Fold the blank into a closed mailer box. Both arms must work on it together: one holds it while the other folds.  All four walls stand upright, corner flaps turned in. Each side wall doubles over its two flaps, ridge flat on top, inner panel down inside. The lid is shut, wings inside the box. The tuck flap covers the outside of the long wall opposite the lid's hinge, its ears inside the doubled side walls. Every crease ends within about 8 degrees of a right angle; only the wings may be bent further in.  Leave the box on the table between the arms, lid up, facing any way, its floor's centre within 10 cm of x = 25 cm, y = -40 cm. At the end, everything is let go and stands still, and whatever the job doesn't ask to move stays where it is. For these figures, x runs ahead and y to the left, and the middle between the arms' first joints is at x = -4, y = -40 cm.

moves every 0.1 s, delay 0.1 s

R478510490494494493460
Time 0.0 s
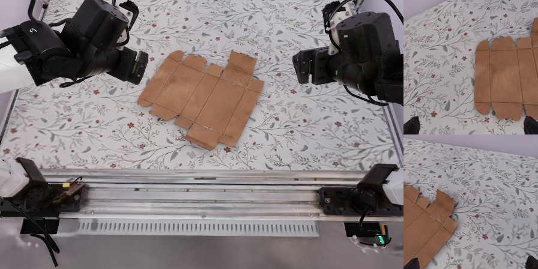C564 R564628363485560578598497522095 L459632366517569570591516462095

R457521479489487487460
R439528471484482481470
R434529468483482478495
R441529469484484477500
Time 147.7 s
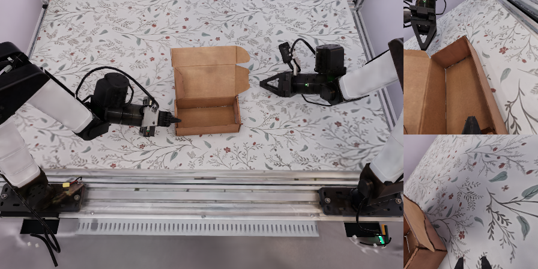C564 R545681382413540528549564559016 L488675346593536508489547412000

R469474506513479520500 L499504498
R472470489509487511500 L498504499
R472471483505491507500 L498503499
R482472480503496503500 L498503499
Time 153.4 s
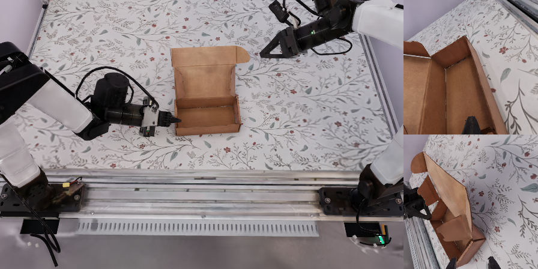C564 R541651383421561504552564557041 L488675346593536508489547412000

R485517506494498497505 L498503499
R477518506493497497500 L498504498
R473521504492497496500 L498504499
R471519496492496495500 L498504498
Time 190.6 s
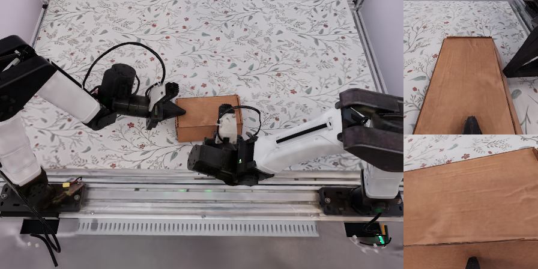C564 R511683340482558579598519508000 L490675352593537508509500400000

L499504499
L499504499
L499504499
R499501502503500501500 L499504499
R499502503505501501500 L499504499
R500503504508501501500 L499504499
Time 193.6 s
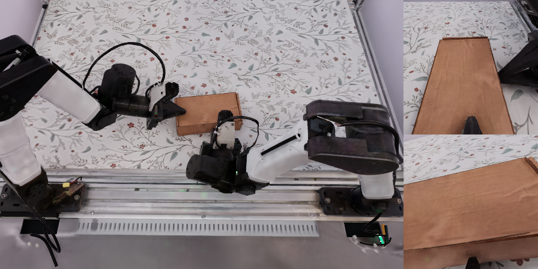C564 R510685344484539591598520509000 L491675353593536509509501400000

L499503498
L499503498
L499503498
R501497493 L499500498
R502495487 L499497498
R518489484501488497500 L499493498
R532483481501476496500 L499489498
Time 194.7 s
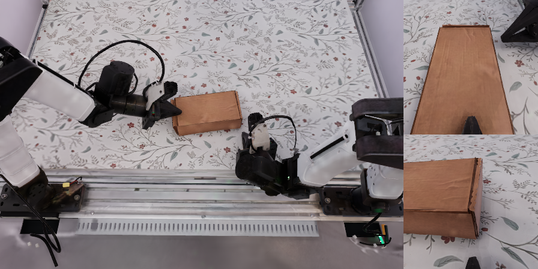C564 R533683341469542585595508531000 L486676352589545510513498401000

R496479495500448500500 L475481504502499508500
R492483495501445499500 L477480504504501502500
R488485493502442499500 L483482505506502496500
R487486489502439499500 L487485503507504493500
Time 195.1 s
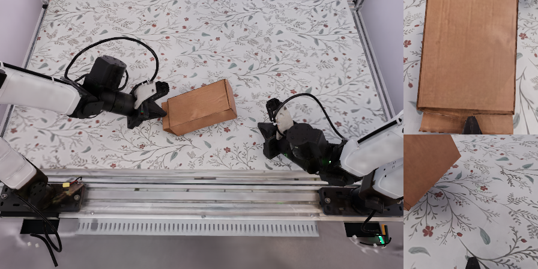C564 R542680347447546571582506557000 L476678352579560511518494402000

R487488484502437499500 L500488503508505490500
R491490483501435497500 L514488506510506488500
R486491491501434498500 L521481508511506486500
R482490498500433499500 L523474510512506485500
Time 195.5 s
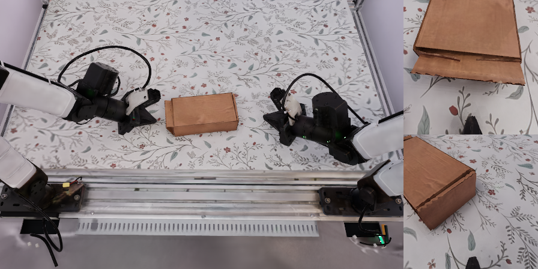C564 R546679354429551548556501583000 L469686350575565510521491403000

R473496505498433499500 L523465513513506484500
R468503504495435499500 L523461514513506484500
R473503487493451502500 L522463512512506485500
R484498471492467506500 L522464511512506485500
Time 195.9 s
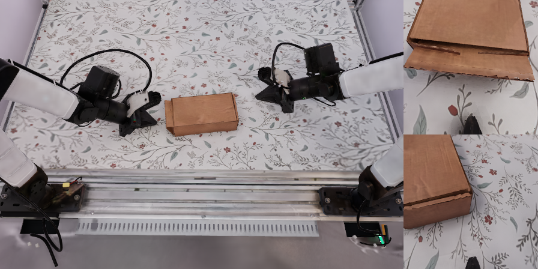C564 R540679370420559511509494599000 L469687350576564510520491402000

R493492458491480508500 L521465511511505486500
R493488465492487509500 L518468510510504488500
R491485475494491510500 L515473509509503490500
R491484479494493510500 L511479508507502493500
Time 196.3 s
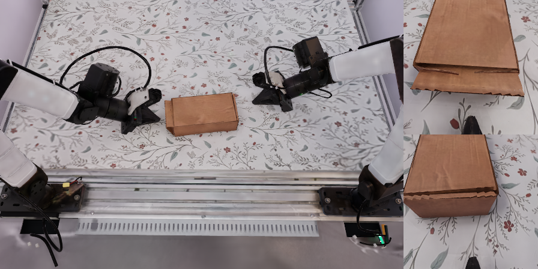C564 R539682365421561495492498600000 L472682351581558511516495401000

R491484483495494510500 L506488506504501496500
R491485487496495509500 L502497503
R492485492498496508500
R494488495499498506500 L498503500
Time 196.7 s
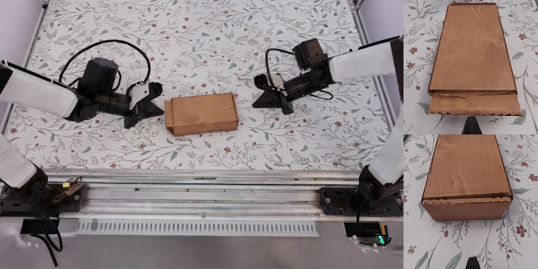C564 R538680362419558490488501599000 L475677353584552512514500401000

R496492497499499504500 L498504500
R497496499 L498503500
L498504500
R499502501 L498503500
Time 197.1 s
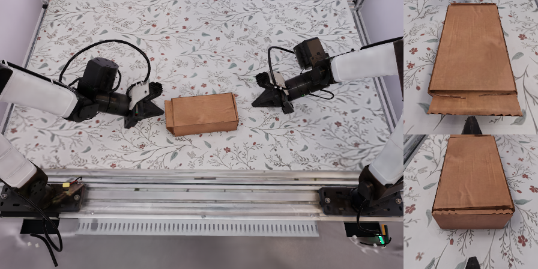C564 R537677361416553488487501599000 L475677353584552512514500401000

R499502501 L498503500
R499502501 L498503500
R500502501 L498503500
R500502501 L498503500
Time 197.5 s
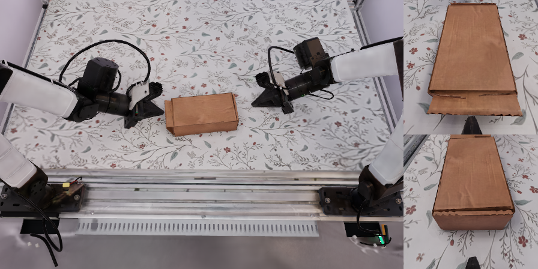C564 R537677361416553488487502599000 L475677353584552512514500401000

R500502501 L498503500
R500502501 L499502500
R500502501 L499502500
R501503501
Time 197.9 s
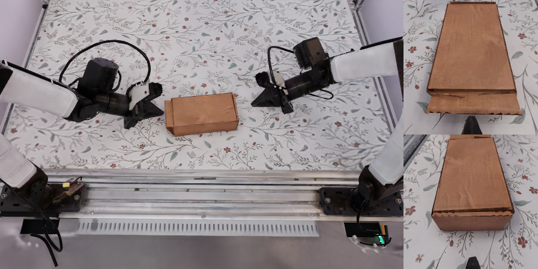C564 R537677361416553488487502599000 L475678353584553512514499401000

R501503501 L499502501
R501503501
R501502501
R501502500 L492498499500499501540
R501502501 L484495498500500500540
R501502500 L482492491499490499540
R501502500 L483489484498482496540
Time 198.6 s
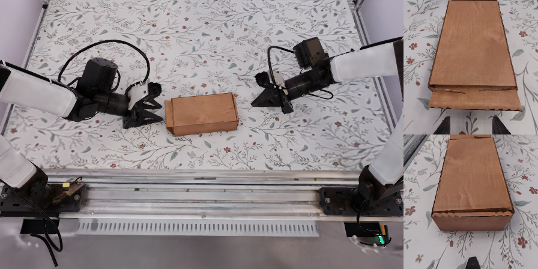C564 R537677361416553488487502599000 L473678353583554513516499401041

R501491501 L487490475496475494540
R501479500 L493486480496470492533
R496470501500500498500 L494483488497465491514
R491460505 L492481493497462491507
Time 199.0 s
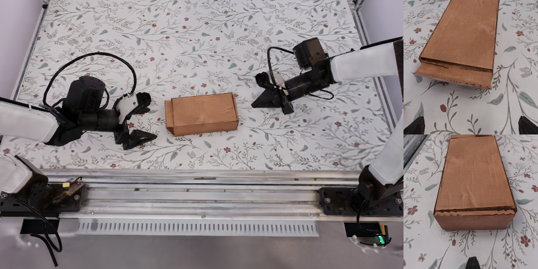C564 R537677360417554487487504599000 L469677343580553526534495406089

R480462508504500495500 L492483495497460490500
R472471508502501492500 L491486496496458490500
R468482507501502489500 L493494497495456491500
R467488509500503488500 L494499499494455492500
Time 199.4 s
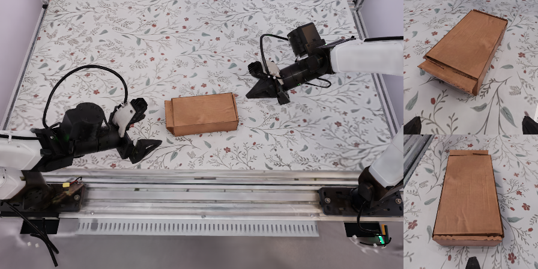C564 R531668362419557487485500599000 L471671336575548547557490419092

R469494511500504488500 L497502502494454493500
R469500512499505488500 L502498505495453492500
R471509511498505491500 L507493506497453490500
R471513510498504494500 L507493503498453489500
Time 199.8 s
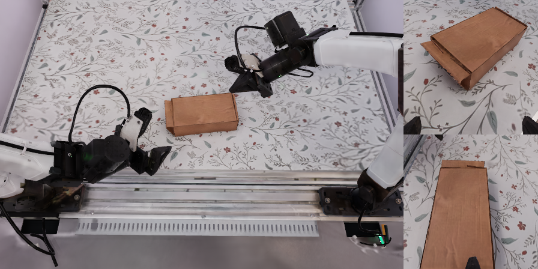C564 R519665364425565489484499599000 L475673331557550565580483442092

R470514511498504496500 L504497502499454491500
R467513514500503498500 L501499500499455492500
R474507514502503500500 L502501504500457494500
R484504512503503502500 L503503507500460495500
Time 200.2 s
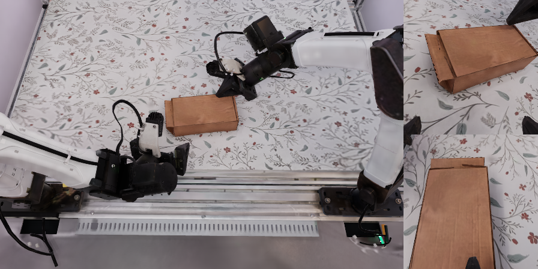C564 R511672364429569486486504599000 L484672329535551579593473477092

R493502510503503502500 L507506518501463497500
R496503510503502502500 L511507525502466499500
R498506507502502501500 L503505527504474499500
R499509505 L492502526505482499500
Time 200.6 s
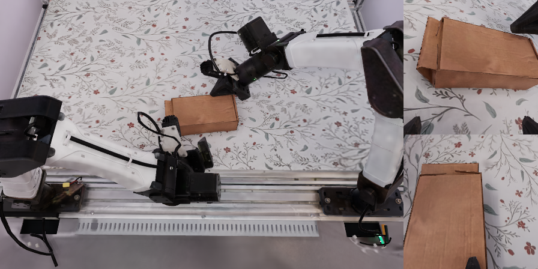C564 R508673366427568488486503599000 L495675331512554584593466509092

R500508504 L482500521507489499500
R500508504 L485498518507493499500
R500507504 L488500518508494498500
R500507504 L490501519508494497500
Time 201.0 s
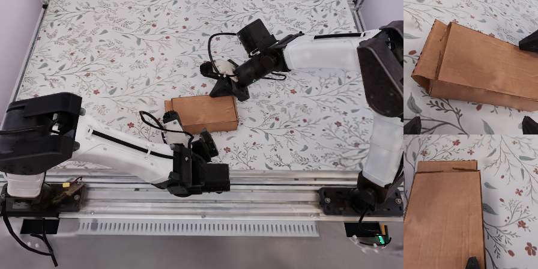C564 R508674366427568489487502599000 L494676336504553585591462520092

R501506503 L492500516507495498500
R501505503 L492500511507496500500
R501504503 L491500508506497502500
R501503503 L491501507506498503500
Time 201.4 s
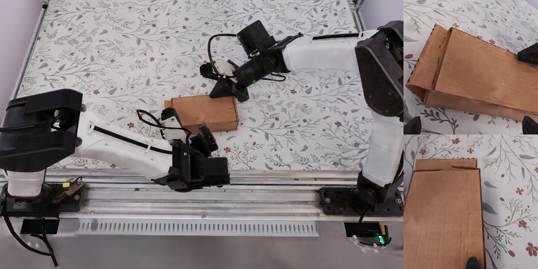C564 R508675366427568489487502599000 L494676339504551586588458522092

R501503503 L491500506506498503500
R501503502 L490500506506498504500
R501502502 L490501505505498504500
R500501502 L492501504503499503500
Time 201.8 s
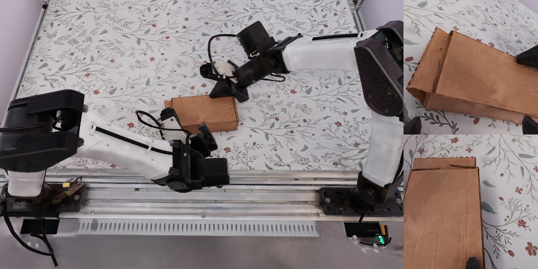C564 R508676366427568490487502599000 L493676340503549587588457521092

L494500503
L497499502
hold
L501498499
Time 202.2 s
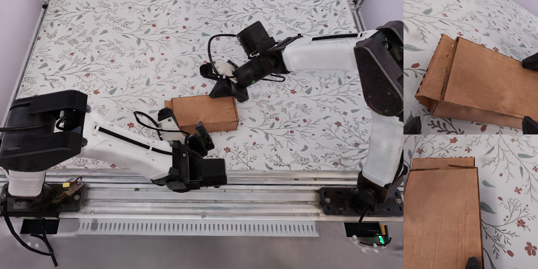C564 R508676366427568490488502599000 L491677341500547588589459521092

L502498499
L502499499
L502499499
L502498499
L502499499
L502499499
L502499499
R500501500 L503499500
R500503500 L504500502
R500503500 L504500504
R500504500 L504500506
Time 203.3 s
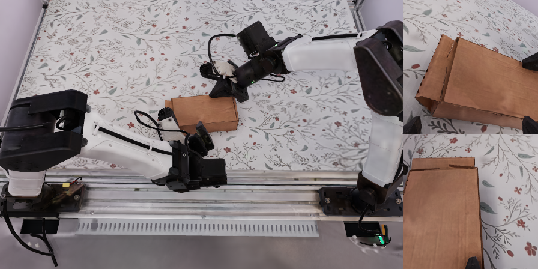C564 R508676367427568490488501599000 L491676341500547588589460521092

R501505500 L504501507
R501505500 L503501508
R501505499 L503501507
R502506498 L502502507
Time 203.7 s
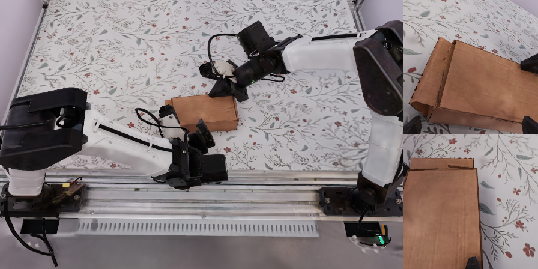C564 R507676367427567490488501599000 L492676343500547588589460521092

R502506498 L501502507
R502506498 L500502507
R502506498 L499503507
R502506497 L499503506
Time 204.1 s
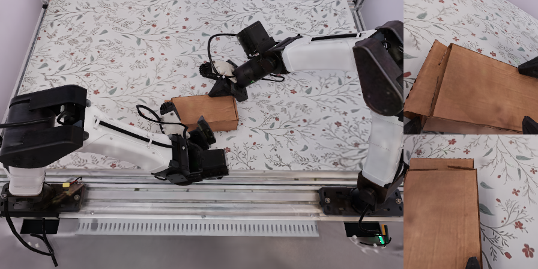C564 R507676367426567491488500599000 L492676345500546589589459521092

R503506498 L500504505
R503506498 L501504503
R503505498 L502504502
R503505497 L502504501
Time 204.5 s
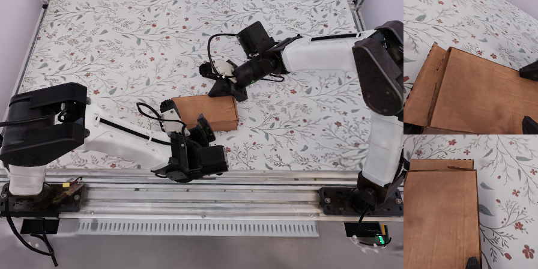C564 R507676367426567490487500599000 L492676346500546589589460521092

R503505497 L503504501
R503505497 L504504501
R503505497 L504504501
R503505497 L505504501
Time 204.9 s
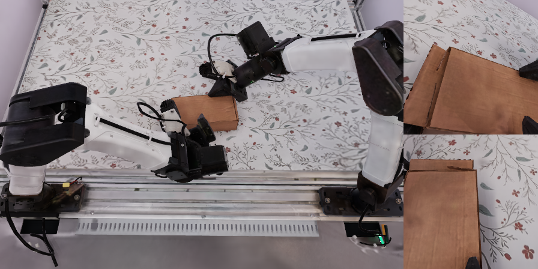C564 R507676367426566491487500599000 L492676346500546589589460520092

R503505498 L504504501
R503505498 L504504501
R504505498 L505504501
R504505498 L504504501
R504505498 L504504501
R503505498 L504503500
R503505497 L504503500
R503505497 L504502500
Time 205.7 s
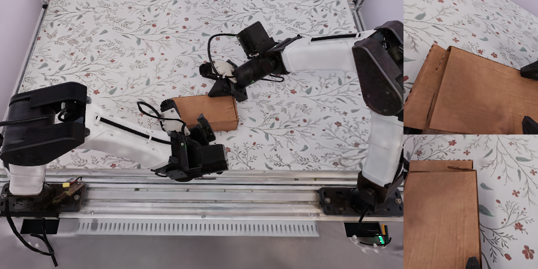C564 R507676367426566491487500599000 L492677347500547588589460521092

R503505498 L504502500
R503504498 L504501499
R503504497 L504500499
R503504497 L504499499
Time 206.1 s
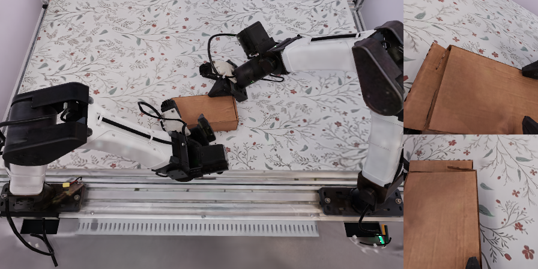C564 R507676367426566491487500599000 L492677347500547588590461521093

R503504497 L503499499
R503504497 L503500499
R503504497 L503499499
R503504497 L503500499
R503504497 L503499499
R503504497 L503499499
R503504497 L503500500
R503504497 L503499500
R503504497
R503504497
R503504497
R503504497
R503505496 L500499501500498499500
R504506495 L500499502500497499500
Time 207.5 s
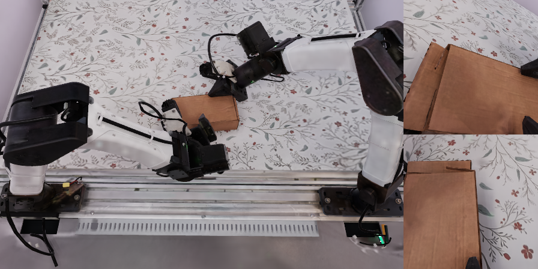C564 R507676367426566491488500599000 L493677347500547588589460521093

R504507494 L500500502501497500500
R504507493 L497500501501497501500
R504508491 L496500501501497501500
R504509490498500497500 L496500501501496501500
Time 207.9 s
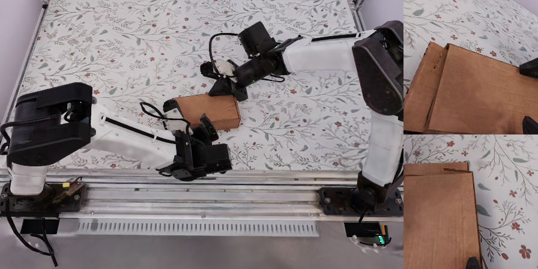C564 R507676368425565492488499599000 L494677347499548588588459523093

R504510490498500497500 L497500502501496501500
R504510490497500496500 L498501502501496501500
R503510490497500496500 L498501501501497500500
R503510490496500496500 L499500501
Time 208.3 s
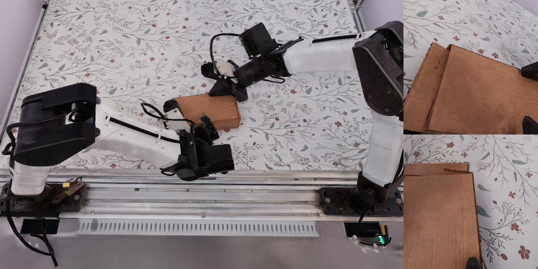C564 R507676368424564492488497599000 L494677347496547588588460525093

R503510490496500496500 L500500501
R503510490496500496500
R503510490496500496500 L501501500
R503510490496500496500 L501501499
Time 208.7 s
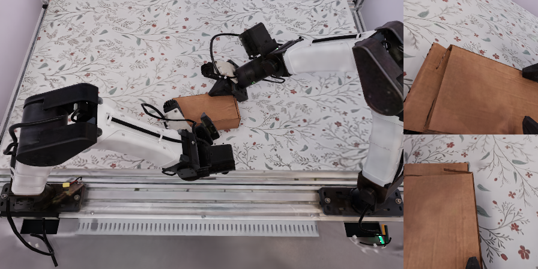C564 R507676368424564492488497599000 L494677347495547588588460526093

R503510490496500496500 L501501498
R503510490496500496500 L501501497
R503510490496500496500 L500501497
R503510490496500496500 L501502496
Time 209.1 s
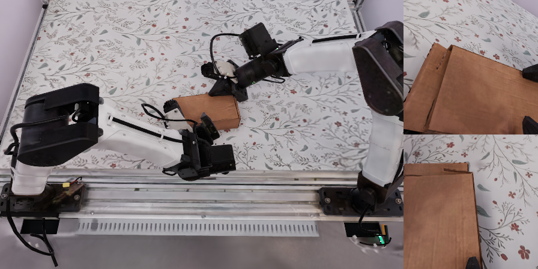C564 R507676368424564492488497599000 L494677347495547588588460527093

R503510490496500496500 L501502495
R503510490496500496500 L501502494
R503510490496500496500 L501502492
R503510490496500496500 L501502491
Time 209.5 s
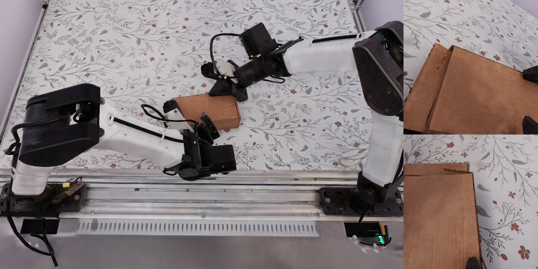C564 R507676368424564492488497599000 L493677347494547588587459528093

R503510490496500496500 L502502490
R503510490496500496500 L502502489
R503510490496500496500 L502501489
R503510490496500496500 L502501490
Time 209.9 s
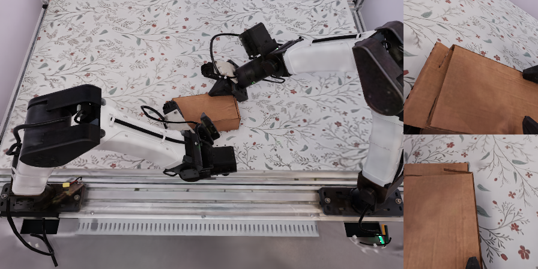C564 R507676368424564492488497599000 L494677347493547588587459528093

R503510490496500496500 L501501491
R503510490496500496500 L501501492
R503510490496500495500 L501501492
R503510490496500495500 L501501492
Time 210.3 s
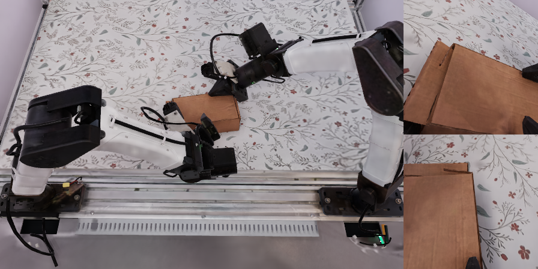C564 R507676368424564492488497599000 L494677346494547588586458528093

R503510490496500496500 L501502492
R503510490496500496500 L501502493
R503510490496500495500 L501502496
R503510490496500495500 L499501499
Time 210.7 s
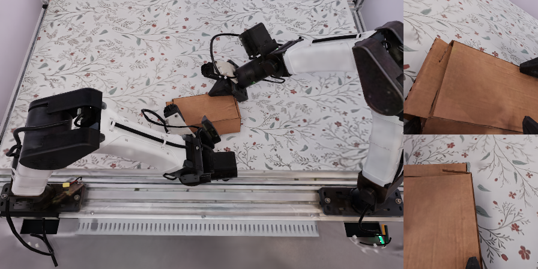C564 R507676368424564492488497599000 L495677344495547588587458527093

R503510490496500495500 L497501501
R503510491496500495500 L497501501
R503510490496500495500 L497501501
R503510490496500495500 L497501501
R503510491496500495500 L497501501
R503510491496500495500 L497501501
R503510490496500495500 L497501501
R503510490496500495500 L497501501
R503510491496500495500 L497501501
R503510491496500495500 L499502500
R503510490496500495500 L500503500
R503510491496500495500 L501503500498500502500
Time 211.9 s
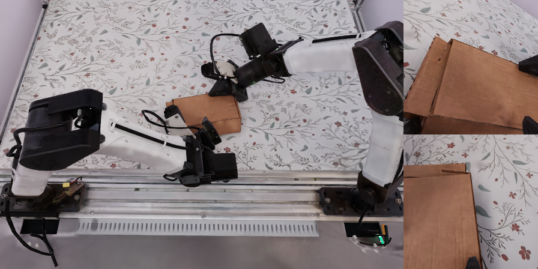C564 R507676368424564492487497599000 L495678344495547588587458527093

R503510491496500495500 L502501500
R503510491496500495500 L502499499496500500500
R503510490496500495500 L503498499495500500500
R503510490496500495500 L503498499492500499500
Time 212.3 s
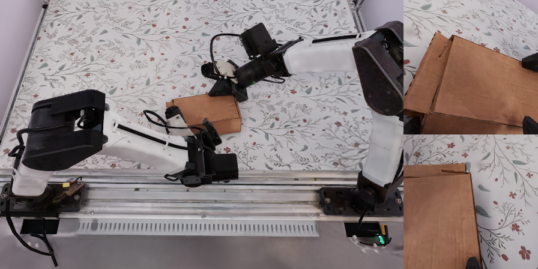C564 R507676368424564492487497599000 L495679344495549587587460528093

R503510491496500495500 L503496499491500498500
R503510491496500495500 L503496498489500497500
R503510491496500495500 L503493498489500497500
R503510491496500495500 L503489499489500496500
